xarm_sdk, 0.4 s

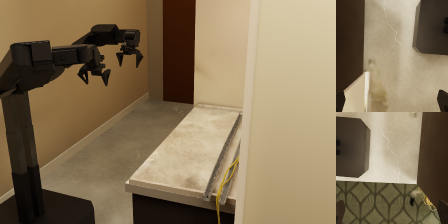R 588 -64 308, -3 29 -96, 100 9 0, 99. L 554 330 307, 3 -34 -94, -100 -8 0, 99. Base. Camera 1575 -1571 805, -36 87 -34, 93 38 0
right.set_servo_cartesian([588.2, -64.3, 308.4, -179.9, -16.9, 94.9])
right.set_gripper_position(844)
left.set_servo_cartesian([554.2, 329.6, 307.2, -179.8, -20.0, -85.2])
left.set_gripper_position(841)
base.move(0.0, 0.0, 0.0)

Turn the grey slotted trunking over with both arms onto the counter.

right.set_servo_cartesian([588.2, -64.1, 308.4, -179.9, -16.9, 94.9])
left.set_servo_cartesian([554.3, 329.7, 307.9, -179.8, -20.0, -85.2])
base.move(9.4, 0.0, 0.0)
